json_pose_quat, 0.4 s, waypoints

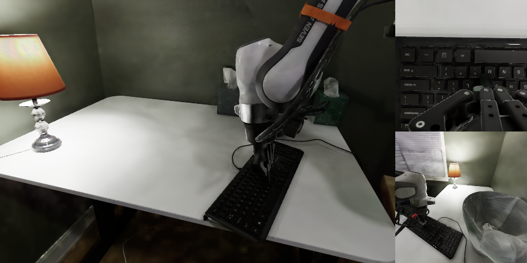R 405 -45 38, -21 1 -98, 6 100 0, 0. Camera 321 500 420, 42 -80 -43, -88 -47 1
{"arm": {"position": [0.405, -0.045, 0.038], "rotation": [0.107, -0.029, -0.994, -0.001], "gripper": 0.000}}

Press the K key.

{"arm": {"position": [0.403, -0.045, 0.030], "rotation": [0.103, -0.033, -0.994, -0.003]}}
